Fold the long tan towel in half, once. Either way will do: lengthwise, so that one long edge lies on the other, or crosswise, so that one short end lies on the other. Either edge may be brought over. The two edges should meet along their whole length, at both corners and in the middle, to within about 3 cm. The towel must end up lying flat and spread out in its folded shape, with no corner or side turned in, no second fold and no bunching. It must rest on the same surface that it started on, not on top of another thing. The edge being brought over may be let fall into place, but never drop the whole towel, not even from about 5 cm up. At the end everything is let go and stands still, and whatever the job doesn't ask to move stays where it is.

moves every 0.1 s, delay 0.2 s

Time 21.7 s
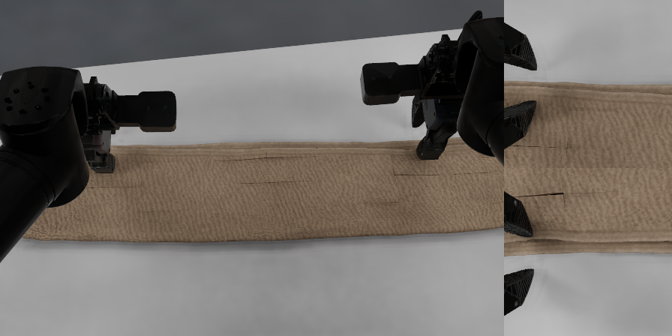C561 R567709376499599515496485599040e575615285 L444707371499595532504532405039e430619271

R504502493497497499500 L505505478490498499500
R504502494497498499500 L505505482492498499500
R504502496 L504504489495499500500
R503501496499499499500 L503503490496499500500
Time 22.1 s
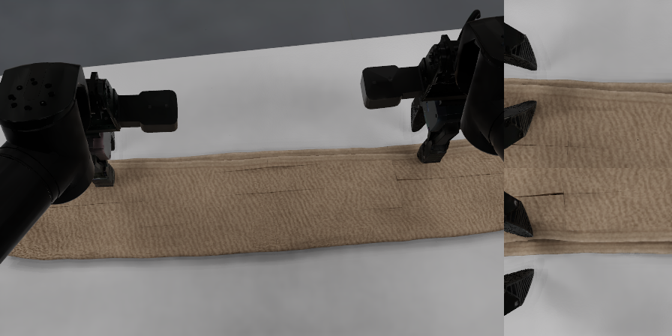C561 R567709374498599512492488599040e575614285 L444708364499598521508521403039e430618271

R503500496 L503502488495499499500
R503500496498498500500 L503502488495499499500
R502500497 L503501490496499499500
R503499497 L502500490496499499500e496496502
